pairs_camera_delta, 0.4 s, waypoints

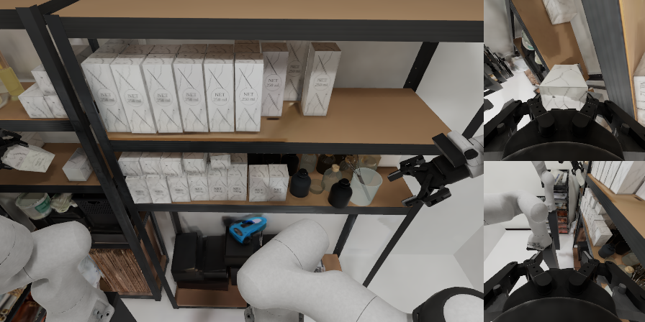R 424 79 740, -77 48 42, 1 -66 76, 85. L -776 -18 942, 12 23 96, 43 -89 16, 76. Camera 869, 0 -75 -66

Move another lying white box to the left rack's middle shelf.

R: rotation rx=-0.1 ry=+0.0 rz=+0.1 | L: position x=+18 y=+9 z=+50 rotation rx=+19.0 ry=+1.7 rz=+23.8 grip=-21
